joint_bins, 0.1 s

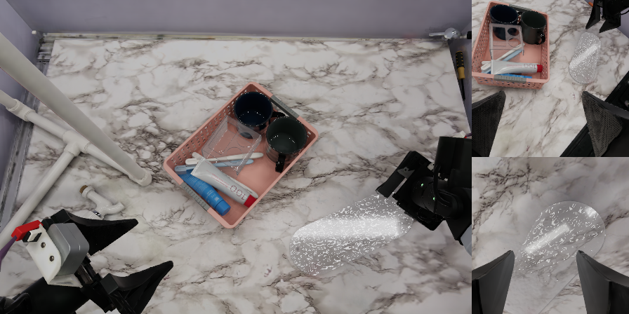R joints -8 85 55 -35 4 29, 311 -337 76, 40 -12 -91, -57 -81 -14, 70. L joints -33 32 41 -21 13 -13, 187 133 272, 68 -71 -20, -66 -71 27, 86. Camera 148 0 756, 34 1 -94, 2 -100 0

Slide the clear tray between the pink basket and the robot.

126 136 132 128 131 129 206 128 128 128 128 128 128 255
